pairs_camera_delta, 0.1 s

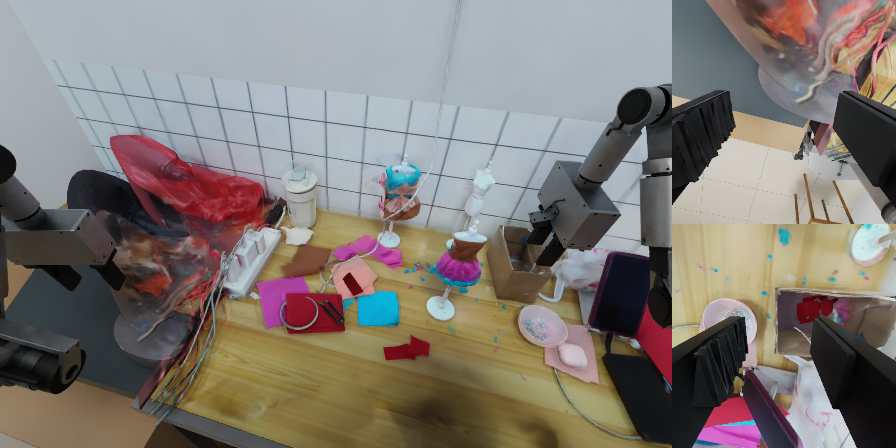R 414 51 643, 0 72 70, 12 -69 71, 46. L -441 103 584, -1 67 74, 100 0 1, 72. Base. Camera 648, 1 -73 -69

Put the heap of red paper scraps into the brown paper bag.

R: position x=-33 y=+34 z=-10 rotation rx=+1.2 ry=-2.4 rz=-3.3 grip=-2 | L: position x=+0 y=+0 z=+0 | base forward=+0 left=+0 turn_left=+0.0
